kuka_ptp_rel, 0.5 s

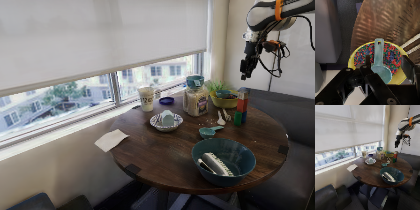R joints -20 18 -8 -83 5 107 -24, 623 -293 175, 13 0 -99, 6 100 0, 51. Camera 299 621 413, 68 -63 -38, -70 -71 -7

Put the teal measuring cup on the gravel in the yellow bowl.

PTP_REL {A1 0.17, A2 0.06, A3 -0.23, A4 0.11, A5 0.09, A6 -0.03, A7 -0.06}
GRIP(49.9)
